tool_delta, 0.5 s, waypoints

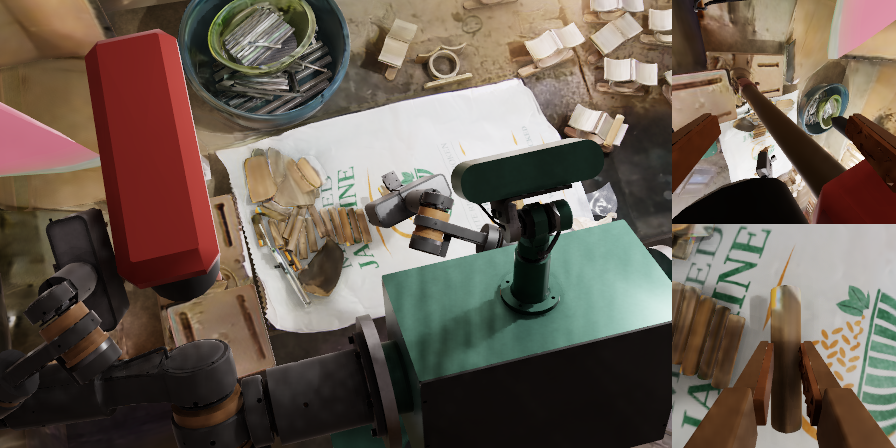R 109 1448 592, -20 91 37, 89 1 46, 13. L -308 1028 342, -6 88 48, -25 -48 84, 72. Camera 1524, 0 94 35, 100 0 0

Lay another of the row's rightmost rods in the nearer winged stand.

R513533480499500500496 L500500500500500500500
